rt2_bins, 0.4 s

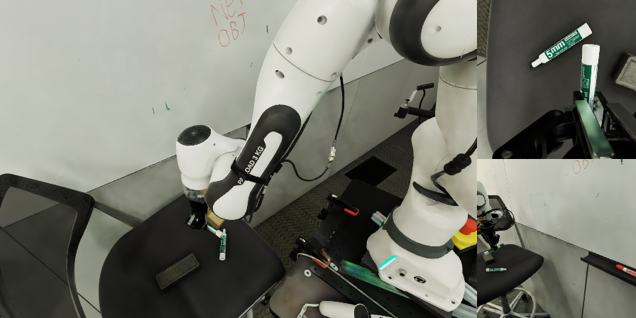R 445 290 21, 5 -2 -100, -13 99 -3, 16. Camera 93 528 653, 51 -55 -67, -74 -68 0

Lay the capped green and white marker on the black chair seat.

0 112 209 112 132 133 91 254
